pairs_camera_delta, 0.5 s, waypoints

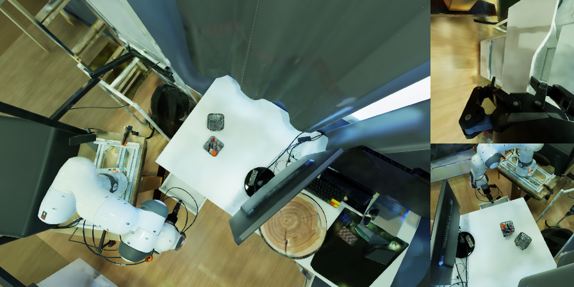R -252 430 1300, 27 -52 81, 30 -76 -58, 88. Camera 1143, 0 -16 -99

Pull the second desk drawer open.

position x=-45 y=+67 z=-15 rotation rx=-10.7 ry=-3.8 rz=-3.9
